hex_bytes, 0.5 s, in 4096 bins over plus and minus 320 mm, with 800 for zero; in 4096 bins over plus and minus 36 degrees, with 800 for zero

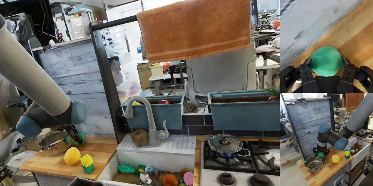R -377 391 719, 9 94 34, 51 25 -82, 55. Camera 428, -6 30 95, 98 19 0

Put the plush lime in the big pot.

81C7E67947FD81D7F7D2A
